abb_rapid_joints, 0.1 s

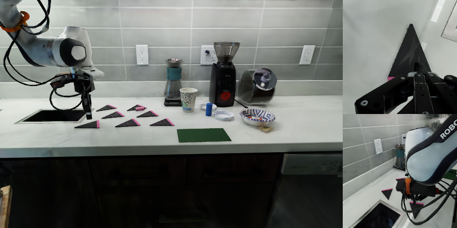R joints 34 13 9 -128 -3 141 61, 393 377 41, -2 2 -100, 26 97 1, 1. Camera 261 -426 351, 53 76 -38, 82 -58 0
MoveAbsJ [33.9,13.1,9.3,-128.1,-3.1,141.1,61.0], vmax, fine, tool0;
g_MoveTo 0.8;

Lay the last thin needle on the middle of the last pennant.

MoveAbsJ [34.3,12.6,8.8,-129.9,-5.2,142.3,61.7], vmax, fine, tool0;
g_MoveTo 0.1;
